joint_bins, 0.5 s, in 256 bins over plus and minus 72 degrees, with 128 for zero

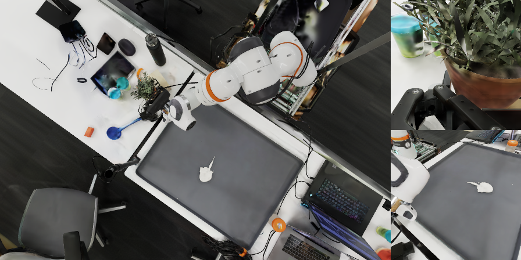R joints -23 38 -12 -111 -99 131 -31, 460 -520 71, -8 -92 -38, -100 8 0, 76. Camera 538 -149 1169, -5 -3 -100, -57 82 0

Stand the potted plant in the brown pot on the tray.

133 112 131 112 131 121 127 174
